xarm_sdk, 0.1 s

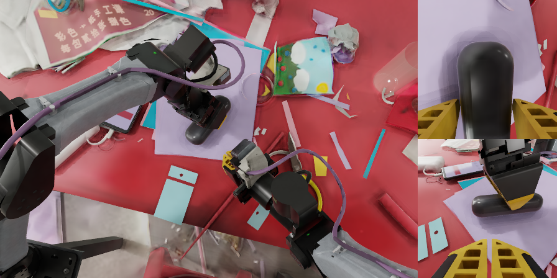R 289 -14 67, 53 75 -40, 82 -57 1, 0. L 380 50 38, 1 -45 -89, -39 -82 41, 50. Camera 147 9 736, 25 4 -97, 21 -98 2
right.set_servo_cartesian([289.2, -13.8, 67.2, 178.6, -66.6, 56.3])
right.set_gripper_position(0)
left.set_servo_cartesian([379.8, 49.8, 38.3, 155.2, -10.5, -20.8])
left.set_gripper_position(453)

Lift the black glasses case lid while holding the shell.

right.set_servo_cartesian([289.3, -13.8, 67.4, 178.6, -66.7, 56.3])
right.set_gripper_position(5)
left.set_servo_cartesian([376.0, 48.9, 46.9, 151.7, -11.2, -20.1])
left.set_gripper_position(417)
